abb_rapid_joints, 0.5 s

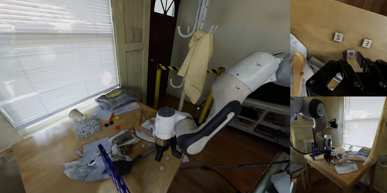R joints 26 39 20 -110 -23 145 24, 427 440 25, -1 -1 -100, -61 79 0, 31. Camera 171 703 659, 73 -44 -52, -50 -87 3
MoveAbsJ [25.8,38.9,19.6,-110.4,-23.1,145.1,23.7], vmax, fine, tool0;
g_MoveTo 30.9;

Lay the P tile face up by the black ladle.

MoveAbsJ [25.8,39.5,19.6,-110.9,-23.8,146.4,23.3], vmax, fine, tool0;
g_MoveTo 30.5;
